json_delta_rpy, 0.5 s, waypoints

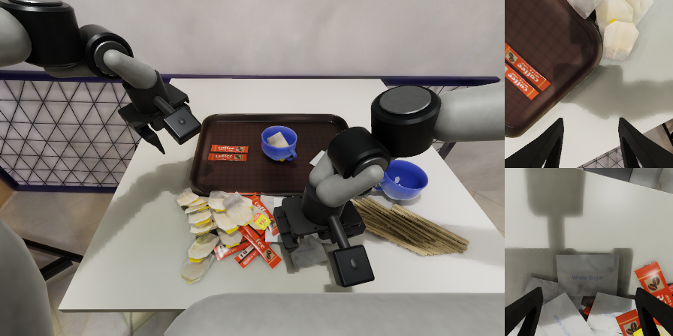R 273 -43 48, -5 -1 -100, -22 98 0, 78. L 440 215 132, 10 -10 -99, -69 71 -14, 47. Base. Camera 65 60 443, 70 0 -72, 0 -100 0

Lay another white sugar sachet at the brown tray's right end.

{"right": {"position": {"x": 1.8, "y": -1.4, "z": -39.9}, "rotation": {"roll": 0.0, "pitch": 0.6, "yaw": 0.2}, "grip": 0.87}, "left": {"position": {"x": -0.1, "y": -0.1, "z": 0.0}, "grip": 0.53}}
